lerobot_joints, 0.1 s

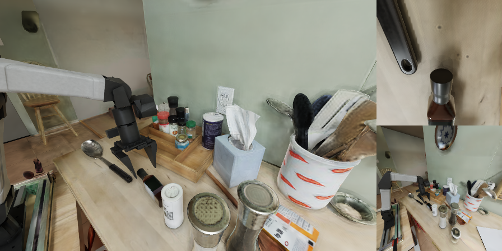R joints -8 109 92 -71 15 -100, 356 -136 74, -1 -26 -97, 100 3 -1, 62. Camera 233 -485 414, 57 67 -48, 76 -65 -1
{"j1.pos": -7.8, "j2.pos": 108.7, "j3.pos": 91.8, "j4.pos": -71.2, "j5.pos": 15.1, "j6.pos": -99.7, "grip.pos": 83}

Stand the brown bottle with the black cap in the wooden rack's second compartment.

{"j1.pos": -9.6, "j2.pos": 110.5, "j3.pos": 89.5, "j4.pos": -66.5, "j5.pos": 14.6, "j6.pos": -102.4, "grip.pos": 83}
